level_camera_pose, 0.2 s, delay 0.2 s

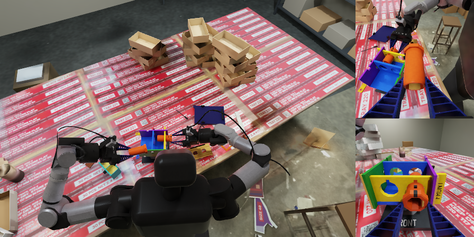R -60 1094 578, -99 12 -1, -1 -2 100, 44. L -251 922 415, 84 48 24, 29 -3 -96, 38. Camera 1220, -2 83 55, 100 3 0
R485773395401512499499498600044 L437730354584548524529497404038

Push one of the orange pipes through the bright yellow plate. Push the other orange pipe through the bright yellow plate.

R483773394401512499499498600000 L437730354584548524529497404000
